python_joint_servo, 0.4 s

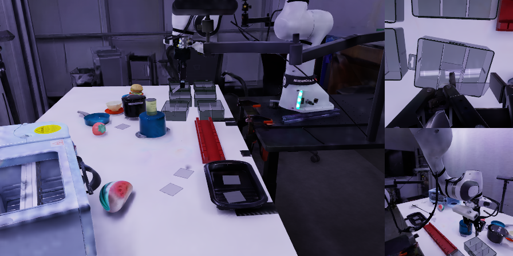R joints -68 16 53 -139 -26 149 3, 481 -113 161, 2 -2 -100, -5 100 -2, 49. Camera 500 1313 534, -4 -92 -38, -100 5 0
arm.servo_j([-1.189, 0.281, 0.922, -2.423, -0.453, 2.595, 0.057])
arm.gripper.move(0.049)

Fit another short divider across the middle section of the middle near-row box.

arm.servo_j([-1.093, 0.590, 0.736, -1.962, -0.527, 1.849, -0.047])
arm.gripper.move(0.035)
